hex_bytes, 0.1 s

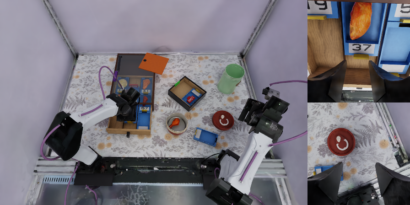R 412 750 343, 30 72 63, 90 0 -43, 64. L -155 896 406, -1 95 32, 100 2 -1, 43. Camera 966, -2 87 49, 100 2 0

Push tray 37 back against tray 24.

8008008008008008004317A37FC8027FE7FB7F878E
